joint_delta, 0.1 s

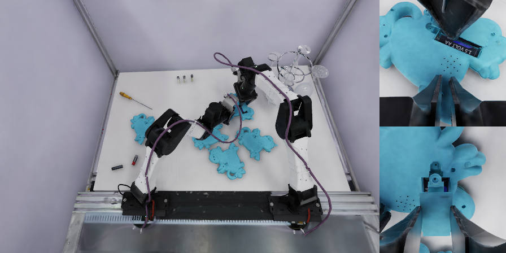R joints 19 134 121 -59 1 1, 467 -136 63, 27 10 -96, 32 -95 -1, 28. L joints -42 126 66 44 3 1, 426 -80 47, 68 -67 -29, -70 -71 0, 8. Camera -152 50 934, 48 8 -87, 4 -100 -6

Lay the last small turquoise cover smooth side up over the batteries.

R500531506498502505472 L500515499454498503501
